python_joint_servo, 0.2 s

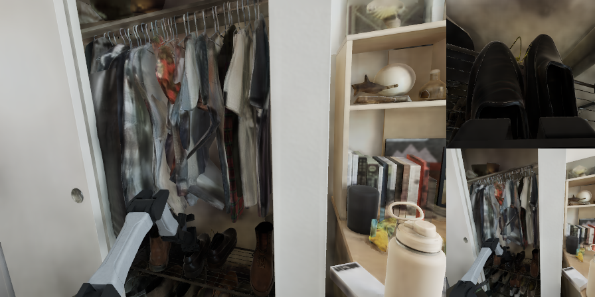R joints 29 159 97 22 17 -10, 540 237 -163, 79 11 -61, 36 -88 32, 3. Camera -111 -440 492, 79 59 -18, 59 -80 -6
arm.servo_j([0.512, 2.768, 1.691, 0.384, 0.295, -0.169])
arm.gripper.move(0.003)

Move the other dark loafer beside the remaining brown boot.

arm.servo_j([0.509, 2.791, 1.876, 0.318, 0.276, -0.191])
arm.gripper.move(0.000)
